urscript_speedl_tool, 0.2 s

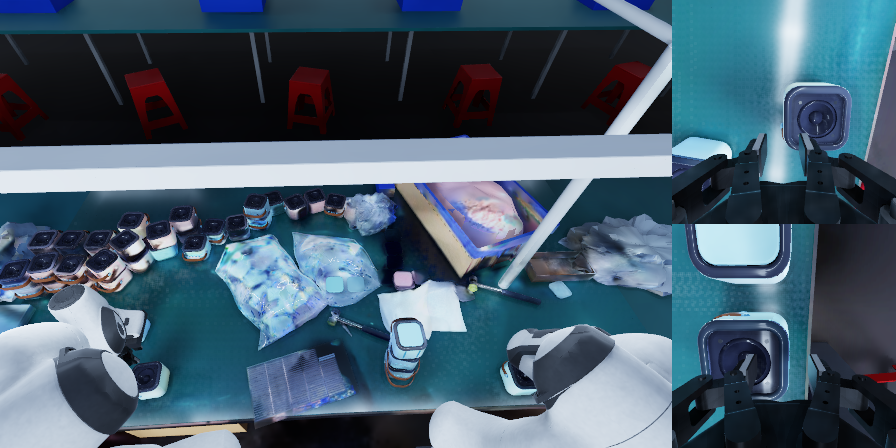R 579 1026 281, 1 100 1, 5 1 -100, 46. L -562 972 348, 0 100 0, 16 0 -99, 30. Camera 1114, 1 76 65, 100 -1 0

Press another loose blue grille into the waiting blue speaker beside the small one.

speedl(in_tool([0.000, 0.000, -0.053, -0.01, -0.02, 0.00]), a=5) # right
rq_move(14) # right
speedl(in_tool([0.000, 0.000, 0.000, 0.00, 0.00, 0.00]), a=5) # left
rq_move(165) # left
